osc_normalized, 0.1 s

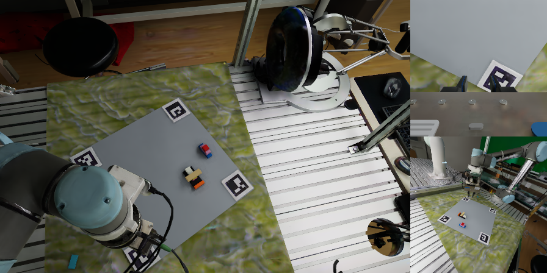R 392 -130 69, 0 0 -100, 80 -60 -1, 33. Camera 494 -272 812, 16 44 -88, 97 -22 7

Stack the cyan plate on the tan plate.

[-0.127, -0.033, -0.026, 0.001, 0.002, 0.069, 0.38]
